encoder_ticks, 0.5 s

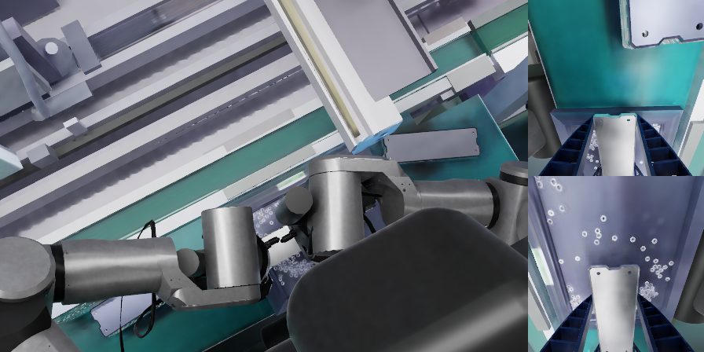R joints -19 -24 49 -121 -26 101 63, 189 -44 44, -1 10 -100, -100 0 1, 52. L joints -77 37 -103 -120 -124 -63 70, 190 55 47, -1 -4 -100, 100 0 -1, 52. Camera 146 45 1145, 14 -8 -99, -47 -88 0
1836,1779,2608,668,1754,3192,2766,52,1171,2465,875,679,636,1327,2840,52

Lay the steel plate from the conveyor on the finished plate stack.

1829,1734,2631,639,1733,3175,2808,39,1189,2516,915,632,639,1301,2864,68
